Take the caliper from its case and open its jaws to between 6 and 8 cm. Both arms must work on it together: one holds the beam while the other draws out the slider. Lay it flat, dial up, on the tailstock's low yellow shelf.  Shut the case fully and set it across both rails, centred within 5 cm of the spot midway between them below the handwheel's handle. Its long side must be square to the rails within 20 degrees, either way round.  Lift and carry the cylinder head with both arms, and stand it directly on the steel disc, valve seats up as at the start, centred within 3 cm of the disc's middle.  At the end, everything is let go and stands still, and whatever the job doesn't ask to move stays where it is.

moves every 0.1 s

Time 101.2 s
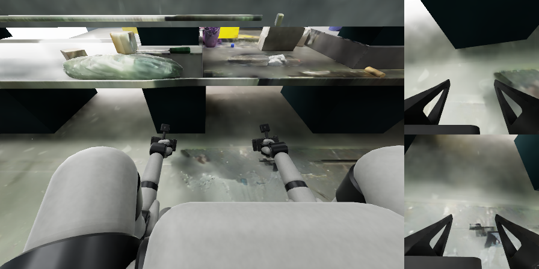C546 R590655384516565574597477499089e576603267 L445655386487565575598521499089e456603268

R500493500e500493500 L500493500e500493500 B500500502
R500487499e499486499 L499488498e500486499
R500481499e499481499 L499482498e500481499
R500479499e500479499 L499481498e500479499
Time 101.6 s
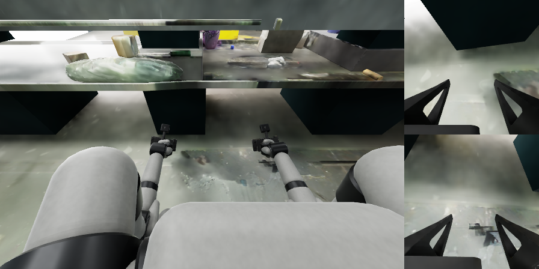C546 R588656386515566574597477500089e575605268 L443657385486565574598521501089e455605268

R500479499e500479500 L499480499e500479500
R500479500e500479500 L499480499e500479500
R500479500e500479500 L500481498e500479499
R500479499e500479499 L499481498e500479499
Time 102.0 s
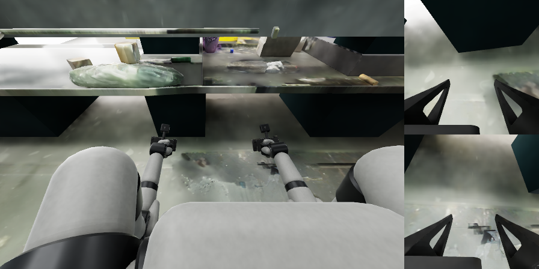C546 R587652383515566574597477500089e573600266 L441652383486565574598521500089e454601265

R500479499e499479499 L499480498e500478499
R500479499e499479499 L500480499e500478499
R500478500e500479500 L499480499e500479500
R500478500e500479500 L499480498e500479499
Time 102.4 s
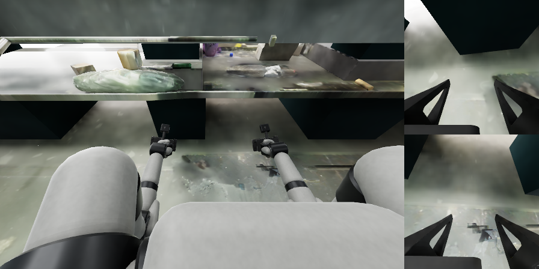C546 R592655387516566574597477500089e578603270 L447655388486565575598521500089e459604270

R500479499e500479499 L500480498e501479499
R500479499e500478499 L500480499e500478499
R500479499e499479499 L500480499e500478500
R500479500e499479499 L500480498e500479499
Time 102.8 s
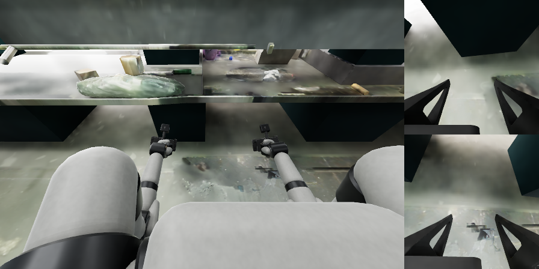C546 R588652386516566574597477500089e575600268 L443652386486565575598521500089e455601269

R500479500e500479500 L500480499e501479499
R500479499e500479499 L500481499e501479500
R500479499e500479499 L500480499e500479499
R500478500e500479500 L500480498e500478499
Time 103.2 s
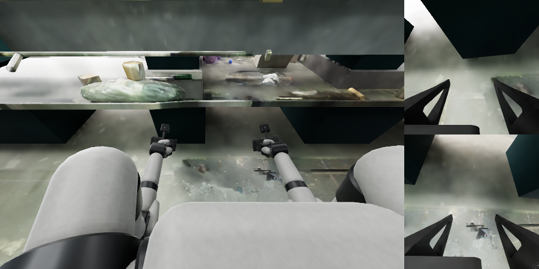C546 R591657385515566574597477500089e578605267 L446657384486565575598521501089e458605267

R500479500e500478500 L500481498e501479499
R500478500e499478499 L500480499e501478500
R500479499e499479499 L500480499e500479500
R500478500e500479499 L500481498e500479499
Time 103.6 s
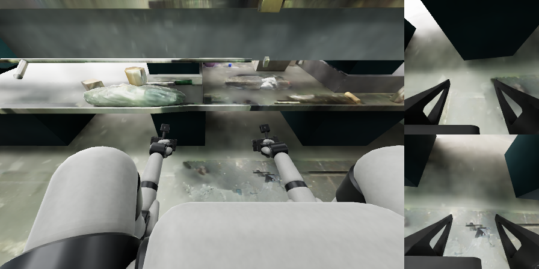C546 R584654386516566574597477499089e570602269 L439654387486565575598521500089e450603270

R500479500e500479499 L500481498e501479499
R500479499e500479499 L500480499e501479500
R500478500e500479499 L500480499e500478500
R500478500e499479499 L500481498e500478499
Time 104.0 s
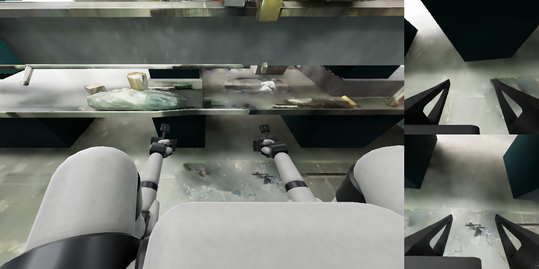C546 R588655386516566574597477500089e574603269 L443655387486565575598521500089e454604269

R500478500e499479499 L500480499e501479499
R500478500e500479499 L500481498e501479500
R500479499e500479499 L500481498e501479499
R500479499e500478499 L500480499e500478500
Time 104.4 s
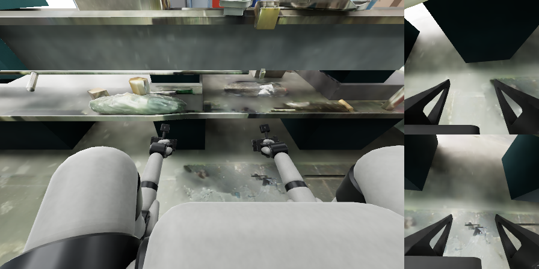C546 R590658384516566574597477500089e576606267 L445658385486565575598521500089e456606267

R500479499e500478499 L500480499e500478500
R500478500e500479499 L500481498e501479499
R500478500e500479499 L500480499e501479499
R500478500e499479499 L500481498e501479500
